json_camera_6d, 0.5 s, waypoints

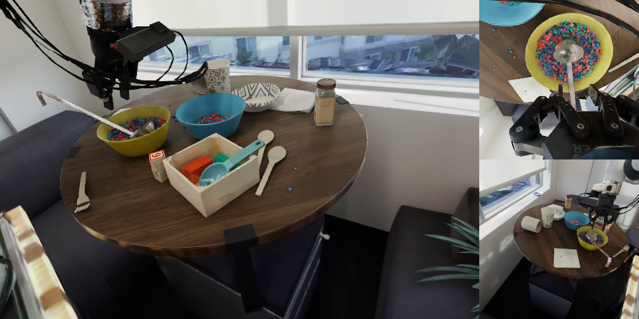R -281 -137 613, -22 70 68, -35 59 -72, 51. Camera 354, -11 -79 -60
{"arm": {"position": [-0.281, -0.137, 0.613], "rotation": [0.910, 0.398, -0.120, -0.355, 0.594, -0.723], "gripper": 0.051}}

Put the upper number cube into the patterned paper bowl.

{"arm": {"position": [-0.200, -0.093, 0.510], "rotation": [0.531, 0.524, -0.666, -0.846, 0.367, -0.385], "gripper": 0.052}}
